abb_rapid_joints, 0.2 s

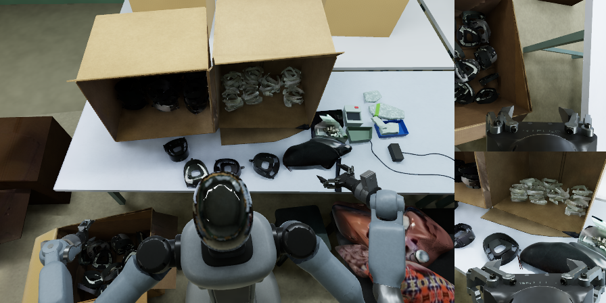R joints -128 51 109 123 50 -34 -51, 306 -451 259, 76 30 -57, 38 -92 3, 103. L joints 143 -43 -95 -107 -158 26 -36, 232 595 56, 53 -2 -85, 84 -10 53, 74. Camera -189 -1 1303, 52 -4 -85, -11 -99 -2
T_ROB_R: MoveAbsJ [-127.5,50.9,109.4,122.8,50.0,-34.3,-50.7], vmax, fine, tool0;
T_ROB_R: g_MoveTo 103.2;
T_ROB_L: MoveAbsJ [142.7,-43.0,-94.8,-107.1,-157.7,25.9,-35.8], vmax, fine, tool0;
T_ROB_L: g_MoveTo 74.3;

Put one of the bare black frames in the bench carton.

T_ROB_L: MoveAbsJ [144.1,-36.1,-96.3,-106.7,-153.8,25.2,-37.3], vmax, fine, tool0;
T_ROB_L: g_MoveTo 75.7;
